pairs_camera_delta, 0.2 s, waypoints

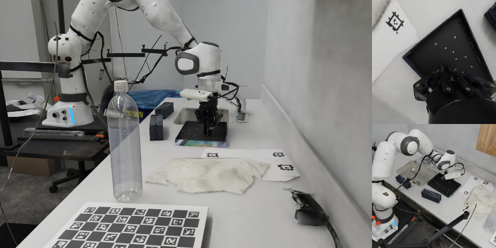R 86 31 1192, -2 96 27, -71 -20 68, 17. Camera 387, -1 -96 -28

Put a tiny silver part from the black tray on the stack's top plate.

position x=+6 y=+4 z=+1 rotation rx=+0.2 ry=+0.4 rz=-1.2 grip=+1
